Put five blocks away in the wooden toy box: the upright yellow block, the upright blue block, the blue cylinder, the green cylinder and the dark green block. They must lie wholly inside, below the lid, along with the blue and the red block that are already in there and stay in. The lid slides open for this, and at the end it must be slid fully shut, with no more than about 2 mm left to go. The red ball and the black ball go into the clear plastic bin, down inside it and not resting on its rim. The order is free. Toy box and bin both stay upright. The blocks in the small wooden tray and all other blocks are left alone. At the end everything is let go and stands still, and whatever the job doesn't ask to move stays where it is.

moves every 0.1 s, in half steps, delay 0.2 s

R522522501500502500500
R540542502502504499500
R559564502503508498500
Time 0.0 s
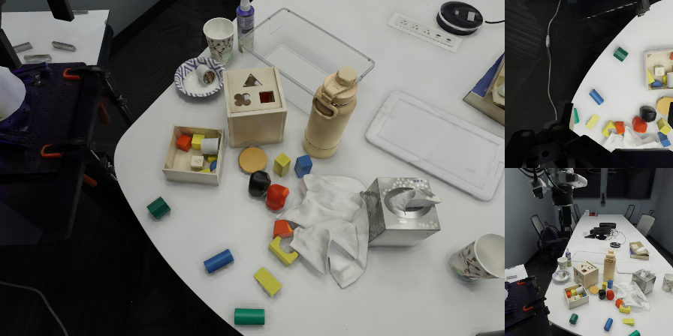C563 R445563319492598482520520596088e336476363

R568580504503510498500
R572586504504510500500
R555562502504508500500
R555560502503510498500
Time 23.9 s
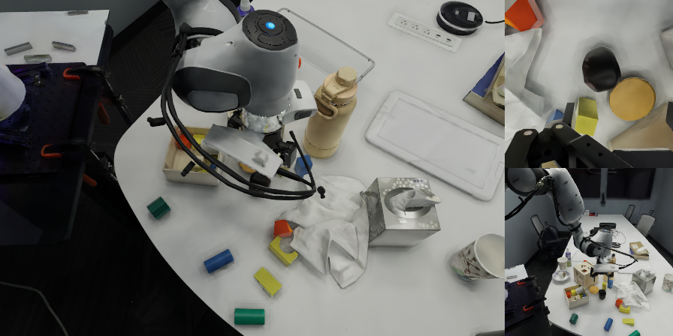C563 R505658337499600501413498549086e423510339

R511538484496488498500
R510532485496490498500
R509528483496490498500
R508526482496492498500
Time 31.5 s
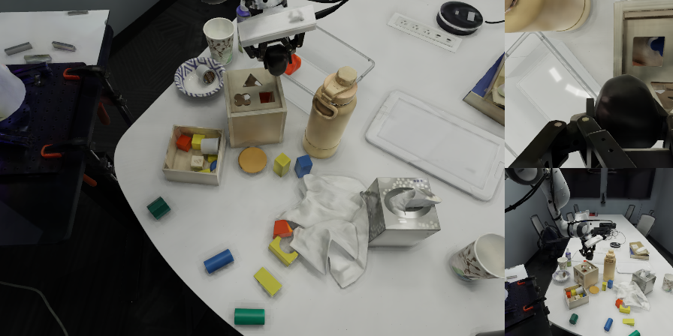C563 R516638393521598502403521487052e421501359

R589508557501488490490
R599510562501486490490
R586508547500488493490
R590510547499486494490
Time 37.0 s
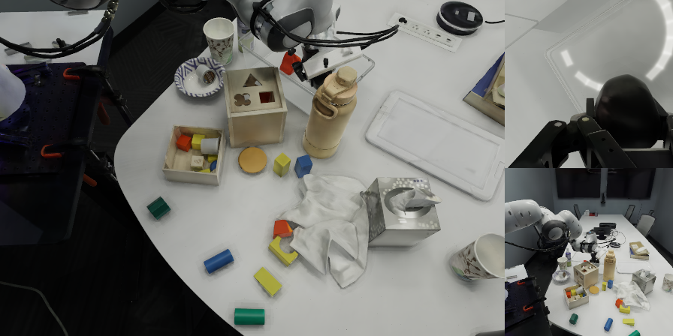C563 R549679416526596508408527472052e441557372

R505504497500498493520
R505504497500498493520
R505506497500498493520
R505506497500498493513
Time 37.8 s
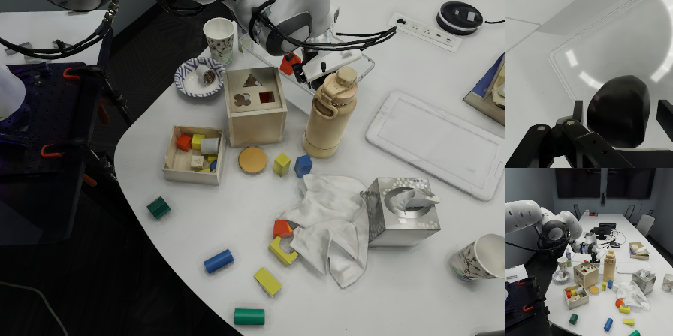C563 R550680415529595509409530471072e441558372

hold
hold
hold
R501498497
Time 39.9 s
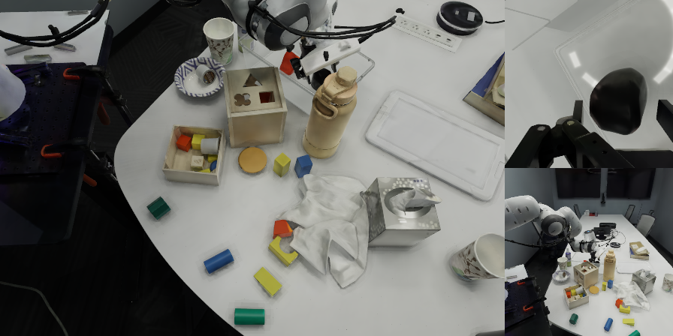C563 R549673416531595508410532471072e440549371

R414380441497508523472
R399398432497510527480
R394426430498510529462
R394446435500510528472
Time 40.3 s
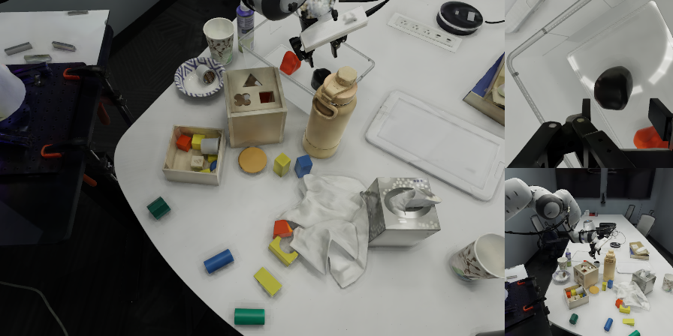C563 R544653410528596505408528473053e437530367

R397458444501508525482
R402468449501506525472
R405472449502506522480
R410472451502504522482
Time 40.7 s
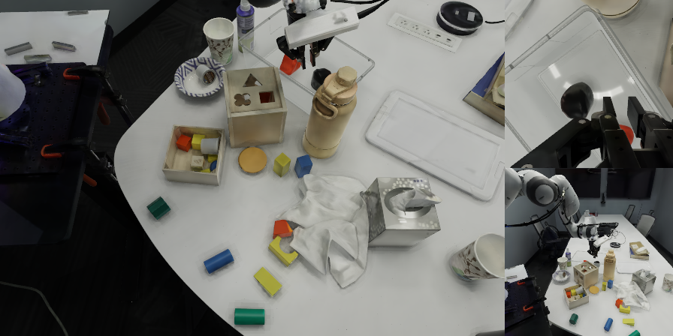C563 R532646397518598501404518479019e431516360

R415478450503504521493
R422484455504502519500
R432488463505500516500
R443490474505498513500
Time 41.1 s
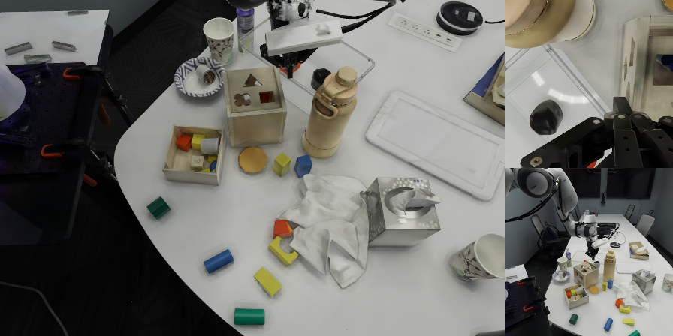C563 R520644387509600498402509485000e427509356

R459488489504496511500
R470496501506496510500
R479502508507496508500
R486506511507496508500
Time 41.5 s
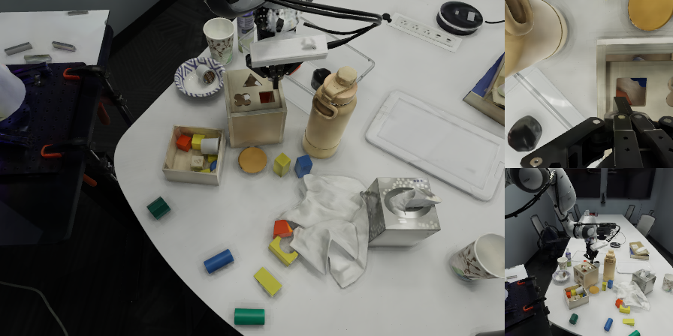C563 R513645380505600497401504487000e424505353

R490508511507496508500
R494508510506496506500
R498510508506496506500
R498512508506496506500
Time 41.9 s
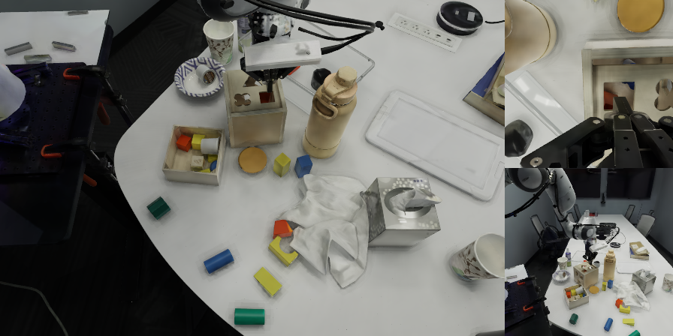C563 R510646379502600497401502488000e423505353

R500514507508496505500
R503510510508496505500
R507508512506496503500
R511506514506494503500
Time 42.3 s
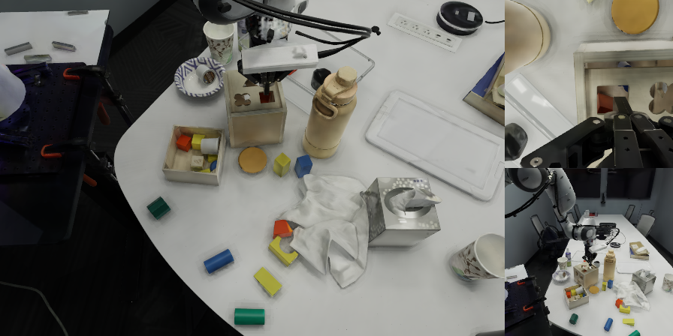C563 R508647378501600497401501488000e423505352

R512504516506494503500
R512504516506494503500
R512504516506494503500
R512504516506496503500
R511502514505496501500
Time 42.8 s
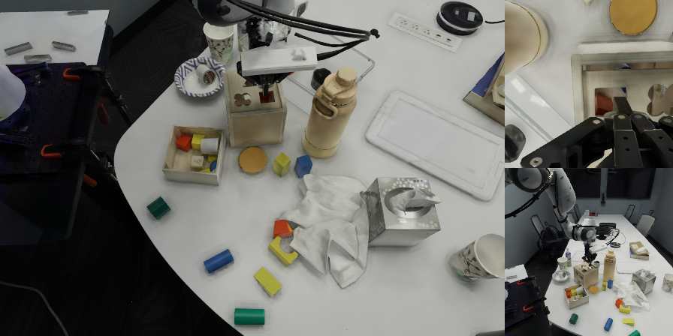C563 R507648378501600497401500488000e424505352

R508502509
R505500504
hold
hold
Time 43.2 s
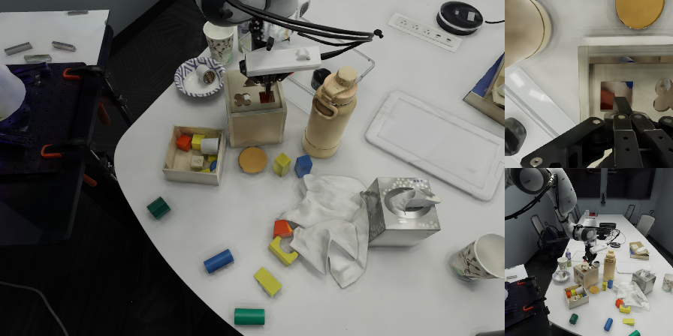C563 R509648380500600500401500486000e424506352

hold
hold
hold
R502512499
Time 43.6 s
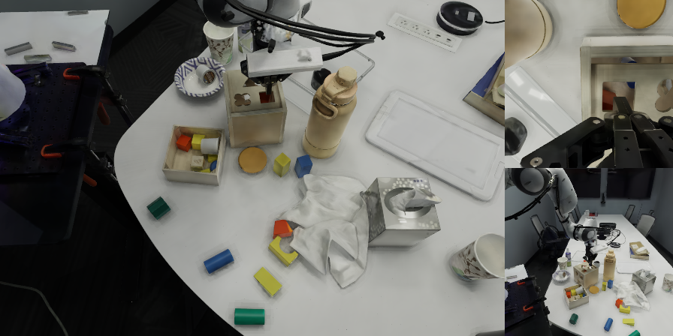C563 R509648380500600500401500486000e425507351

R507524496
R507534496
R509542495
R508542493
R509538492
R508526493
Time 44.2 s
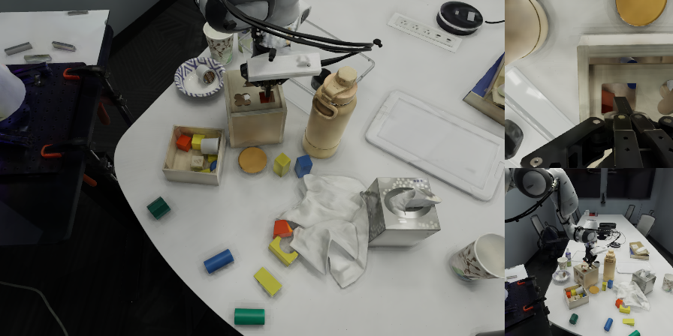C563 R509652380498600501401498486000e426509351

R505516492497498495500
R506510494496498493500
R508506498496498493500
R506504503496498493500
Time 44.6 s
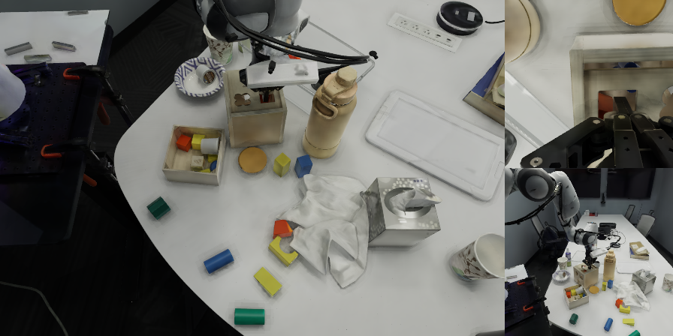C563 R508655380496600502401497487000e428512350

R507504508496498493500
R505504516496498493500
R503504521496498493500
R502504531496498493500
R501504541496500493500
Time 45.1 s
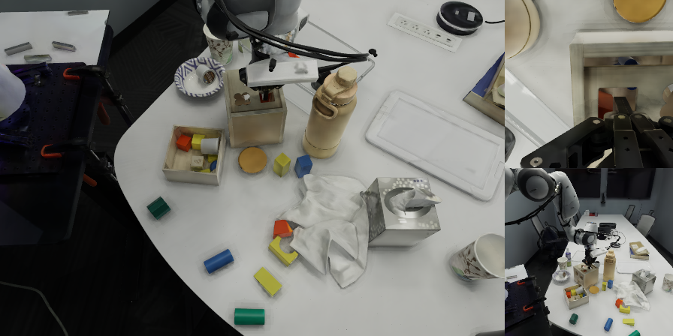C563 R507655381496600502401497486000e428512351

R500504547496502493500
R499504549496502493500
R499504542496502493500
R502504536496502493500
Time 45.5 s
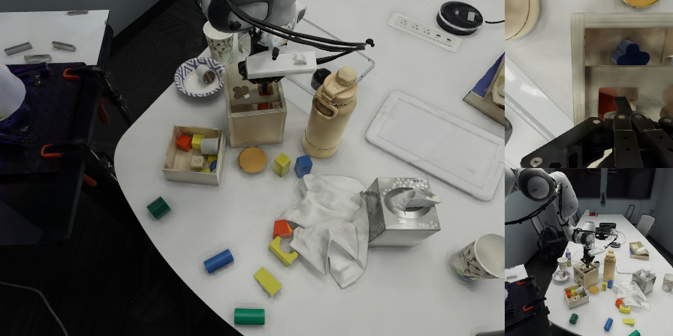C563 R507655387496600502401497484000e428512353

R497486518496504493500
R490466506496504493500
R497452479496504493500
R502440457496504493500
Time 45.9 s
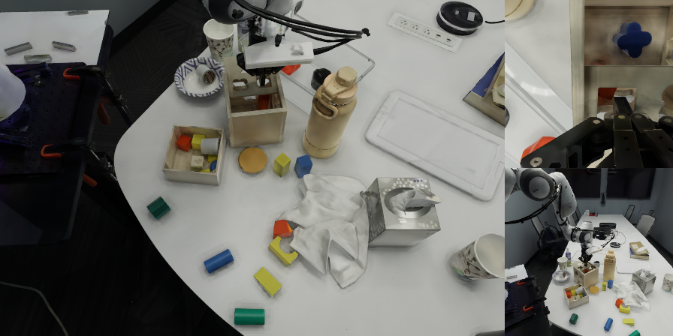C563 R506655392496600502401497484000e428511356

R497450428497504495500
R486466406
R479482424
R474502432
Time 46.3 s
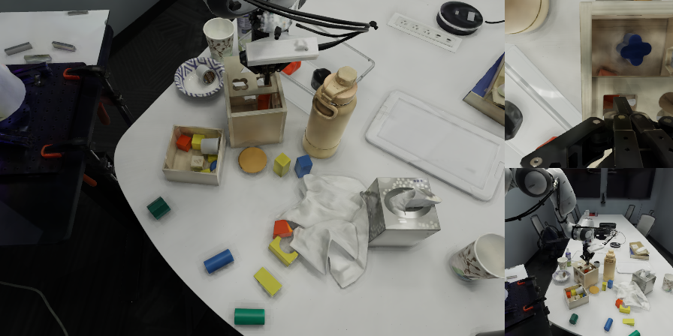C563 R508650387499600501401499485000e426508354

R475514438
R487528459
R501540474
R507544489499498494500
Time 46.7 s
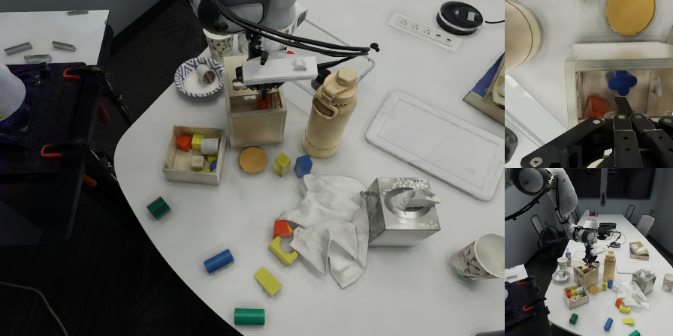C563 R506650376497600500401497486000e424507349

R509546499500498493500
R508534505498498492500
R502522508497496490500
R503512517495496491500
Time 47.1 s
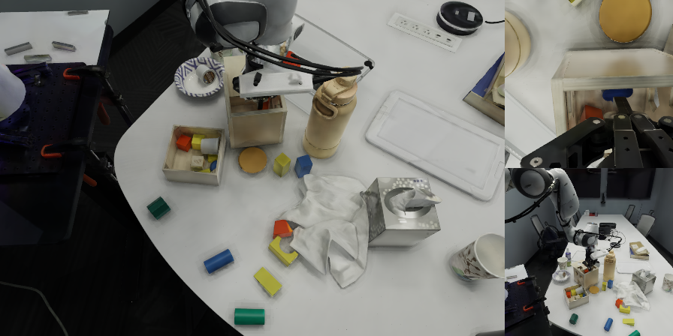C563 R504655374496600502401496487000e426509348

R503504524495498491500
R501502537495500491500
R498502548495502491500
R497502553495502491500
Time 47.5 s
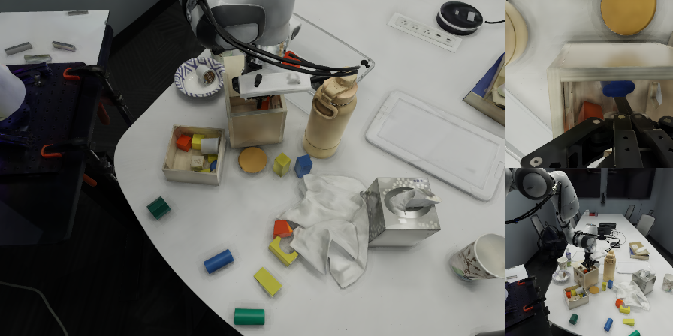C563 R504657377496600502401497485000e427510349

R496502551495502491500
R497502546495502491500
R499502533495502491500
R499502526495502491500
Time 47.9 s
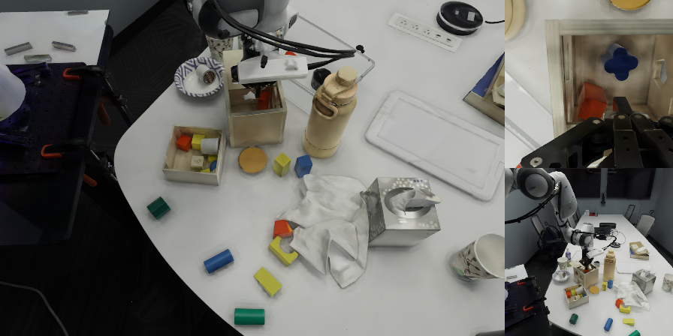C563 R503657385496600502401497484000e427510353

R501502518495502491500
R502502515495502491500
R502502515496504493500
R502502515496504493500
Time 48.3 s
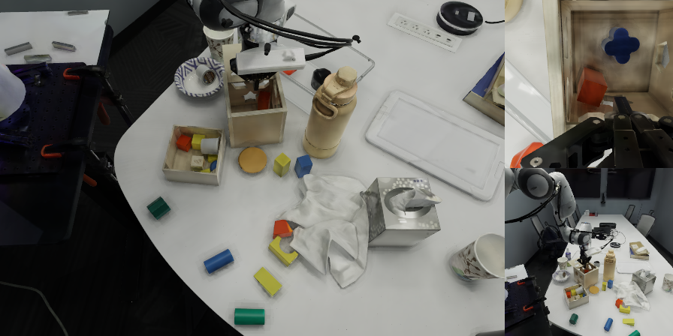C563 R502657390496600502401497484000e428510355

R503502517496502493500
R502502515496502493500
R503502510498502492500
R505502504498504492500
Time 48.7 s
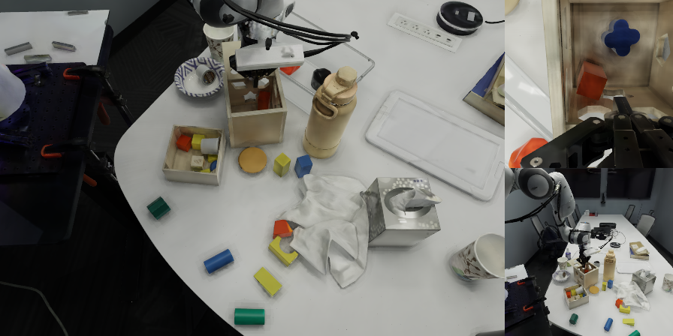C563 R501657393496600502401496484000e428510356

R505502501498504492500
R505502501498504492500
R505502501498504492500
R503504501496502493500
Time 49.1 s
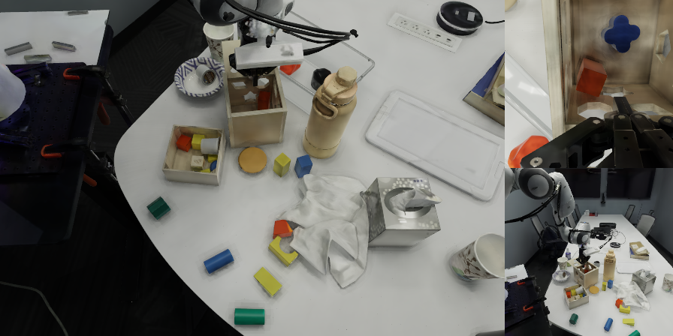C563 R501657393496600502401497484000e428510357

R499502498497500495500
hold
R498498497
R498496497
